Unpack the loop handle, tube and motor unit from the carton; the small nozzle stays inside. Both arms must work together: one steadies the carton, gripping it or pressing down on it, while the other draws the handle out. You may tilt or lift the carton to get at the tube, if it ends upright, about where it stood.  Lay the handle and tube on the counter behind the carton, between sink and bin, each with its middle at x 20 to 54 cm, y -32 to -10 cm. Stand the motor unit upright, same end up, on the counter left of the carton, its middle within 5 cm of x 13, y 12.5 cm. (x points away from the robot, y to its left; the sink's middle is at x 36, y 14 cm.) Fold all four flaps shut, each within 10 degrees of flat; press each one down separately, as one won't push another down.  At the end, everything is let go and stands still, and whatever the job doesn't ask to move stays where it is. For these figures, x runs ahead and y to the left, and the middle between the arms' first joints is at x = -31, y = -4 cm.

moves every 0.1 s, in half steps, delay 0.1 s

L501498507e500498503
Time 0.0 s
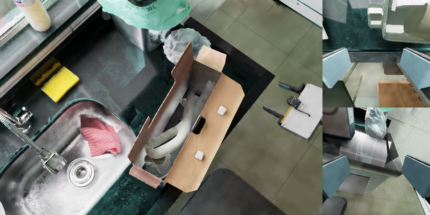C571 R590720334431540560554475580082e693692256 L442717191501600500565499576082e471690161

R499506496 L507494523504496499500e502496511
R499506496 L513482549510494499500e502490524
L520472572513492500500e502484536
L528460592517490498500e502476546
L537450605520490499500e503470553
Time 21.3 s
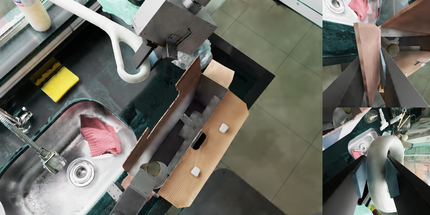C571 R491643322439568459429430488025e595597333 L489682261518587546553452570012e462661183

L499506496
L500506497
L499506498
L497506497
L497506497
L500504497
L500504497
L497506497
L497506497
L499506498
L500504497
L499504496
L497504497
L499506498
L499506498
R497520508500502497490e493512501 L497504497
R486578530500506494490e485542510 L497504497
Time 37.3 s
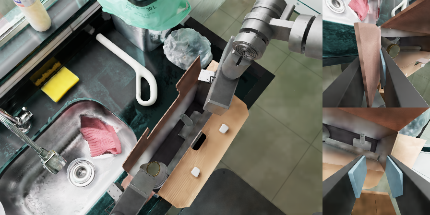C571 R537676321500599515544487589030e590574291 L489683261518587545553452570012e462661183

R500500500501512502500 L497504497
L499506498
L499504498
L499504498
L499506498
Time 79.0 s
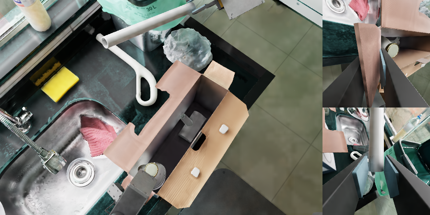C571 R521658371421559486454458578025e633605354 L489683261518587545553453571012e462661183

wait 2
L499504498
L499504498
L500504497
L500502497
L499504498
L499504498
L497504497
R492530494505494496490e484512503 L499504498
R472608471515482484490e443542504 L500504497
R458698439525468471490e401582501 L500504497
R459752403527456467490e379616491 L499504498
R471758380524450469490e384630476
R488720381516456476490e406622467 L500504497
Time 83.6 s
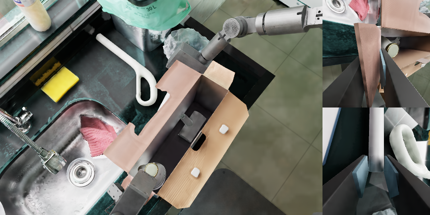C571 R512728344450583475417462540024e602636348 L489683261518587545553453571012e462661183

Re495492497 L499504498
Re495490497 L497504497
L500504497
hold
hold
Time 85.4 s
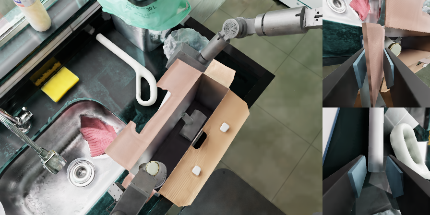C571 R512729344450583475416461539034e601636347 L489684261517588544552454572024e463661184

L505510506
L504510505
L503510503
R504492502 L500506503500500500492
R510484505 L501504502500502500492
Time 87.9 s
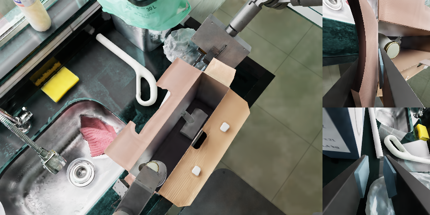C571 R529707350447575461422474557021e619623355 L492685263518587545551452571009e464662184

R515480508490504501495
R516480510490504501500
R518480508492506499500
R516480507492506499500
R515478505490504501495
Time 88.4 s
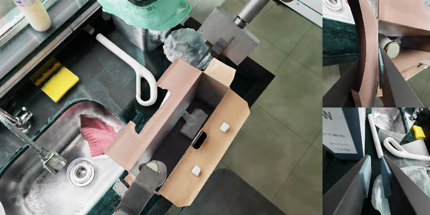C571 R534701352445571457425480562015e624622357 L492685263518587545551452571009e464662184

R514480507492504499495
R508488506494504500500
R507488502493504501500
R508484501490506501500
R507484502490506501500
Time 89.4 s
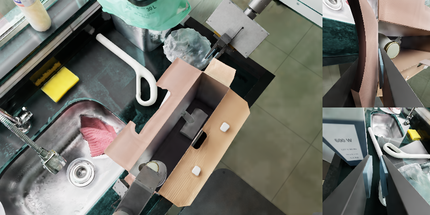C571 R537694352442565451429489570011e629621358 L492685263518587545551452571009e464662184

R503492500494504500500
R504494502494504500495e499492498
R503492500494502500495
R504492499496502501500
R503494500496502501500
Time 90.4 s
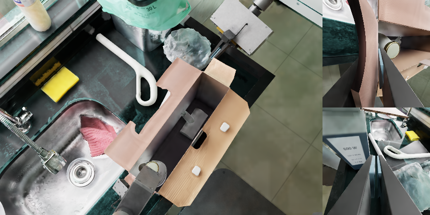C571 R539691352440560448432495573002e630620358 L492685263518587545551452571009e464662184

R503496500496502501496
R503496500
R502494499497502500500
R502494499
R501496502497502500500
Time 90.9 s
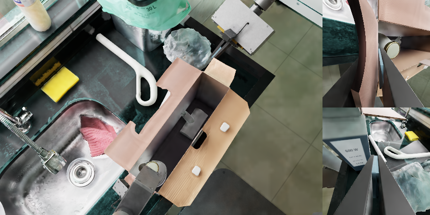C571 R539690352439559447434498575000e631620358 L492685263518587545551452571009e464662184

R501496502496502501500
R503496500
hold
hold
hold
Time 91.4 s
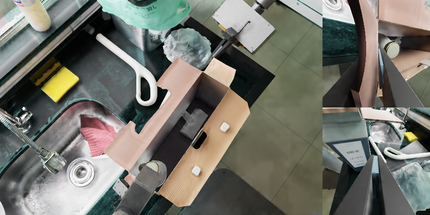C571 R539689352438557447434499575000e632620358 L492685263518587545551452571009e464662184

hold
L503500503
L504500505500498500500
L505502506500496500500
L508502509500494500500
L505500506
L505500503
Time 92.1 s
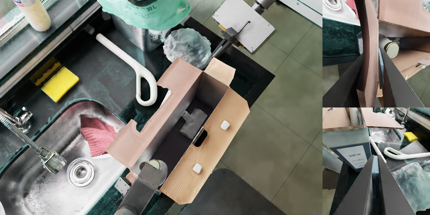C571 R539689352438557447434499575000e632620358 L493685265517587546550452572009e465662186

L505502506499496498500
L505502506
L505502503
L504502505500496500500
L504502505
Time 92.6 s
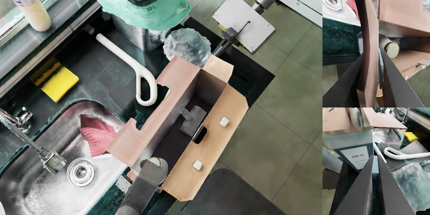C571 R539689352438557447434499575000e632620358 L493685266515587546548452573009e466662187

L505502503
L504500505500496500500
L504500505
hold
L501502502
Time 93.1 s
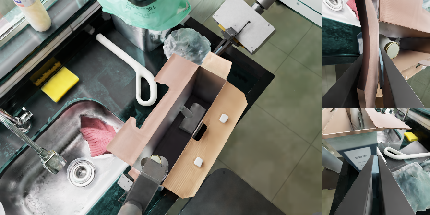C571 R539689352438557447434499575000e632620358 L494685267514587547547453575009e467662188

L503502503
L505502503499496498500
L505502503
L500500500500500500500
L500500500500500500500
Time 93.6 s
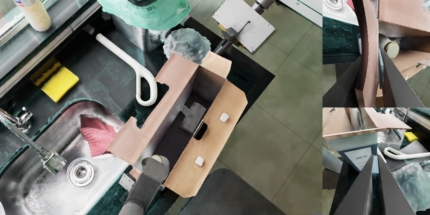C571 R539689352438557447434499575000e632620358 L495685267514587547546453575009e468662188

L500508500
hold
hold
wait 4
L499492496500500500520
L498484491500500500520
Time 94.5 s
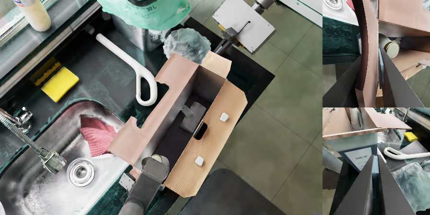C571 R539689352438557447434499575000e632620358 L494685267514588546547454575018e467661188

L497480490500500500512
L497476490
L497474490
L495476488
L495476488
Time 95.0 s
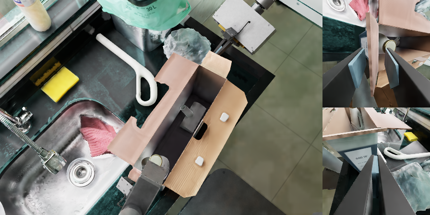C571 R539689352438557447434499575000e632620358 L493679264513588546547454575030e466658188

L497476490
L497474490
L497474487
L498476489
L498476491503502500500
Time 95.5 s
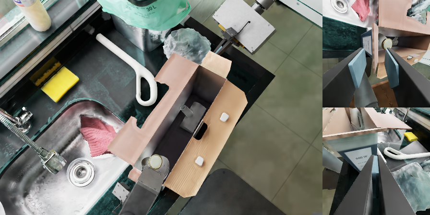C571 R539689352438557447434499575000e632620358 L493674261513588546547454575030e464655188

L503480497508512506500
L507486502512520511500
L510488505513526512506
L511488506516528515506
L512486505517528517506
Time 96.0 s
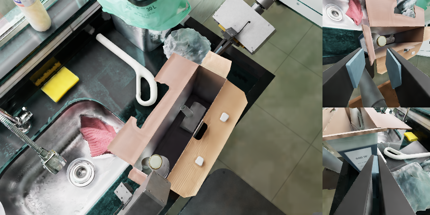C571 R539689352438557447434499575000e632620358 L494669261515585551562452562034e463654187

L512488505516530515500
L514488507516530515505
L514486507516530515500e504514499
L511488506516530515500e504516499
L509488508516530515500
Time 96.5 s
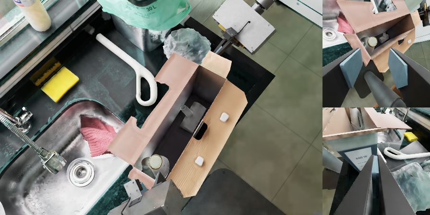C571 R539689352438557447434499575000e632620358 L498665262519578560584456531042e462656184

L505490509517530517500
L503492510517530517500
L501494510516530515500
L499494511516528515500
L501492510516528515505
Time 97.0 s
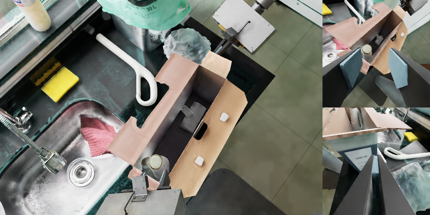C571 R539689352438557447434499575000e632620358 L499663265524572565594467502042e460658182

L501492510516530515505
L501494510516530515500e499510493
L501494510516530515500e500510494
L501492510517530514500
L501492510517528514500
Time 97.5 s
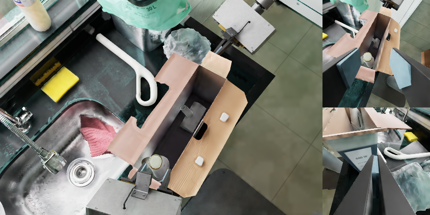C571 R539689352438557447434499575000e632620358 L499661268533566568594484470047e459659179

L501494510515528514500
L501494510515528514500
L498494507511518509500
L498496504505510506500
L500498503504506505500
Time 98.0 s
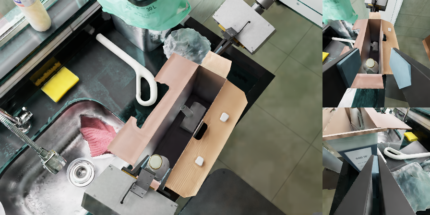C571 R539689352438557447434499575000e632620358 L500660270541562567586499449047e458659178

hold
hold
hold
R501498492
R501494483
R504490480
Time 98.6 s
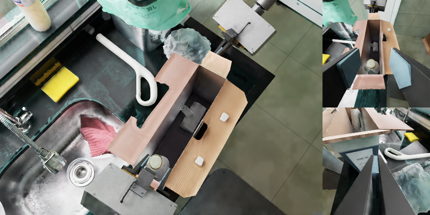C571 R539688351438557446434499575000e632619358 L500659270541562567585501447047e458659178

R505488478
R505488478 L501506504
R505488478 L501514507
R504482486 L501520510
R502478493 L502524511
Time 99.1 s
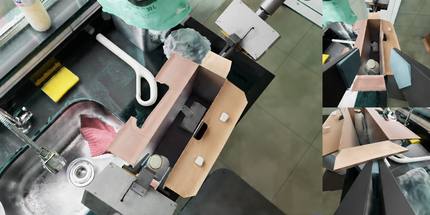C571 R541684345438557446434499575000e636615358 L500662271542561567585500447047e459660178

R499476496 L503524513
R498474494 L503524513
R494476490 L502524511
R492478488 L502524511
R490482485 L500524513
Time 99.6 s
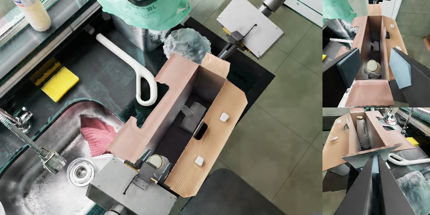C571 R540678343438557446434499575000e638612357 L500668275542561567585500447047e461664178

R488484484 L500524513
R487488479 L502524511
R487490479 L503524513
R487492479 L503524510
R487494479 L502522509
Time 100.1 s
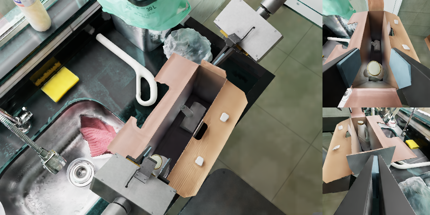C571 R537676339437557447435499576000e637609356 L500673278542561567585500447047e462667179

R491498487 L501514504
R492498488 L501514502
R491500487 L501516502
R491500487 L500518503
R491502487 L500516503
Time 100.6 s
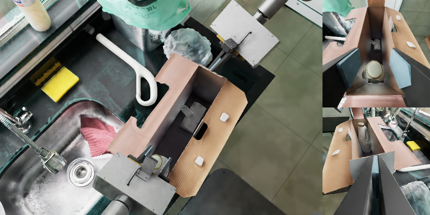C571 R534675335438557447434499575000e636609356 L500678279542561567585500447047e464670178

R492502488 L500514500
R495502488 L502512499
R494502490 L502512499
R496502493 L500508500
R498504494 L500508500
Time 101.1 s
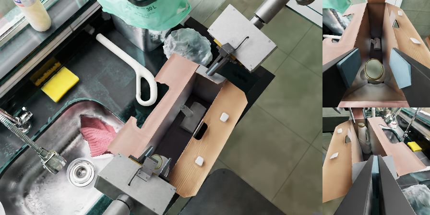C571 R533676332438557447434499575000e634609356 L501681279542561567585500447047e465671178

R496504495 L500508500
R496504495 L500508500
R498504494 L500508500
R498504494 L500508500
R496504495 L500508500
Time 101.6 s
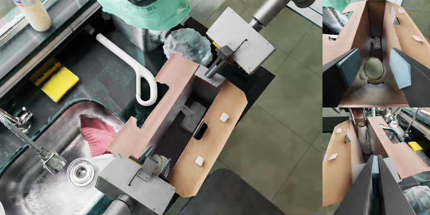C571 R532677331438557447434499576000e634609356 L501683279542561567585500447047e465672177

R497504497 L500506500
R499502496 L502504499
R499502496 L500504497
R497504497 L499504498
R497504497 L499504498
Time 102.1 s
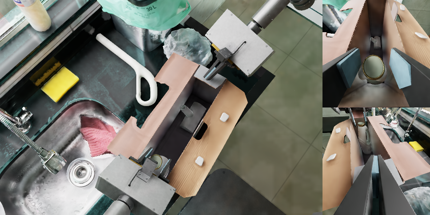C571 R532677330438557447434499576000e633610356 L500684279542561567585500447047e465673177

R497504497 L499504498
L497506497
R500502497 L500504497
R499504496 L500504497
R497504497 L499504498
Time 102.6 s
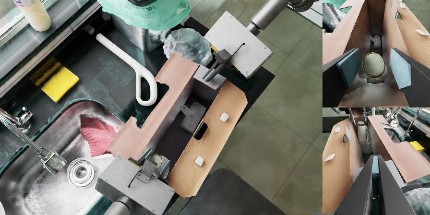C571 R531678329438557447435499576000e633610356 L500686278542561567585500447047e465674176

R499504498 L499504498
L499502498499500498460
L500502500500500500460
L500500500500500500461
L500500500500500500461
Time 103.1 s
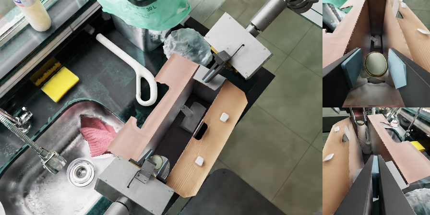C571 R531679329438557447434499575000e633610356 L500686279542561568585501447040e465674176

L500500500500500500461
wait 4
L500500500500500500514
hold
hold
L500500500500500500488
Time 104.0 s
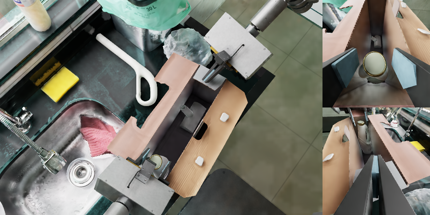C571 R531679329438557447434499575000e633610356 L500686278542561568585500447054e465674176

L500500500500500500488
L500500500500500500494
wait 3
L499498498
L499496498
L499494498500500500494
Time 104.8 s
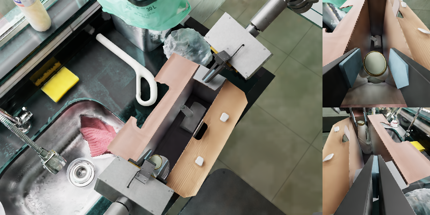C571 R531679329438557447434499575000e633610356 L499686278541561567585501447043e465674175

L499492498500500500494
L499494498500500500460
L500498500500500500460
L500498500500500500461
L500498500500500500461
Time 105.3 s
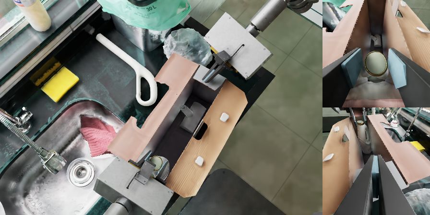C571 R531679329438557447434499575000e633610356 L499686278541562567585501447040e465674175

L500498500500500500461
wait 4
L500500500500500500514
L500500500500500500509
L500500500500500500506
hold
hold
hold
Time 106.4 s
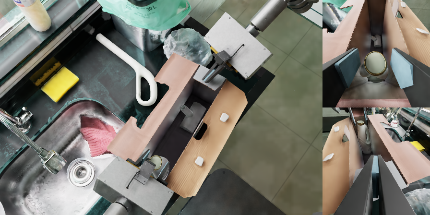C571 R531679329438557447434499575000e633610356 L499685278541562567585501447049e464674176

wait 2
L500498500
L500498500500500500460
L500500500500500500460
L500500500500500500463
L500500500500500500463
L500500500500500500463
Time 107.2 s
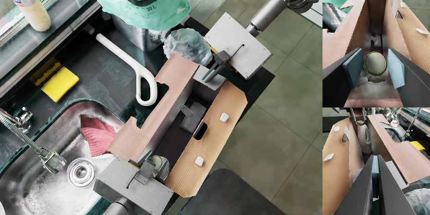C571 R531679329438557447434499575000e633610356 L499685278541562567585501447038e464673176

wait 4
L500490500
L500482500
L501476502
L501472502
L500470500
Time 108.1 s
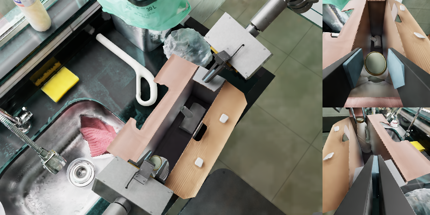C571 R531679329438557447434499575000e633610356 L499682277541563566585500447038e464671177

L500470500
L501472502
L501472502
L498472501
L498470501
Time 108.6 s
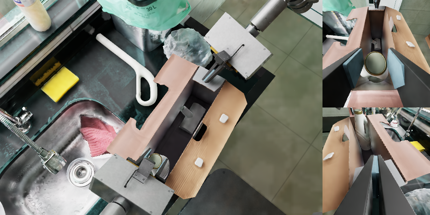C571 R531679329438557447434499575000e633610356 L499675277541562566585500447038e462666179

L500470500
L501470502
L501472502
L500472500
L498472501
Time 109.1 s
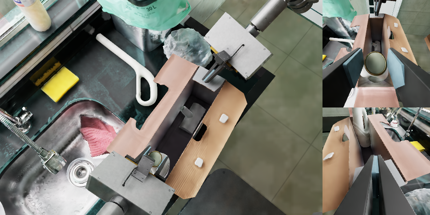C571 R531679329438557447434499575000e633610356 L499667277541562566585500447038e461662181

L498472501
L500470500
L501470502
L501472502
L500472500
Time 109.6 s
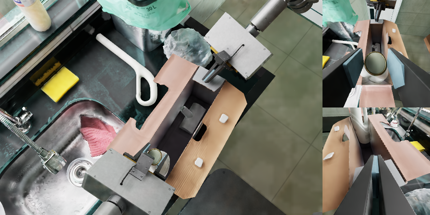C571 R531679329438557447434499575000e633610356 L499660277541562566585501447038e460657183

L500472500e506490513
L500470503e509490513
L501470502
L500470500502498499490
L500472503502494499490
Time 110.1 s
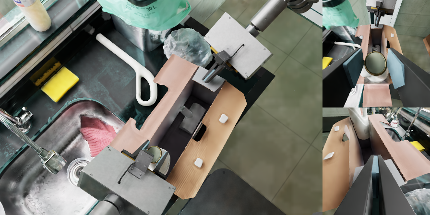C571 R531679329438557447434499575000e633610356 L499654277541562567585500447038e461653185

L501472502500494500490
L502472499500492500490
L498472501501490502490
L500472503501490502490e510490515
L501472502500490500490e512490516
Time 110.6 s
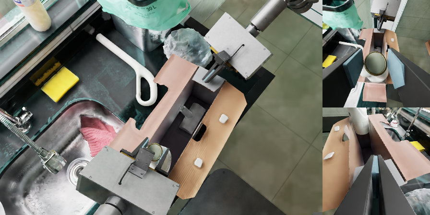C571 R531679329438557447434499575000e633610356 L499647277535563570589500455038e461648187

L504470502502490499490
L501470502501490502490
L500472500500488500490
L500472500500488500490
L501472502501490502490
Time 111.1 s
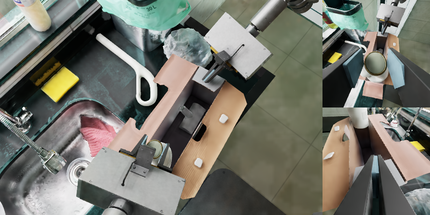C571 R531679329438557447434499575000e633610356 L499640278528563573593500465038e463644190

L500470503501490502490
L500470500500488500490
L500470500502488499490
L504472499503490500490e512488514
L506474495501492502490e512488514
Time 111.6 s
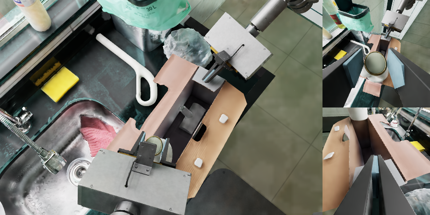C571 R531679329438557447434499575000e633610356 L499633278520562576597501475038e464639192

L511476491502494499490
L510478487504496499490
L511480485504496499490
L511482485504496499490
L511480485503496500490
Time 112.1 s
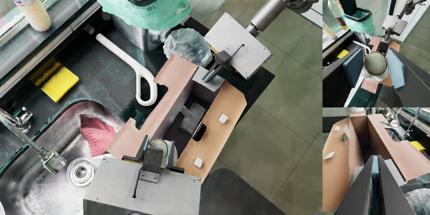C571 R531679329438557447434499575000e633610356 L501628275517560578598500479038e465637193

L513480484503496500490
L512480487504496499490
L511484488
L508490493
L502496499
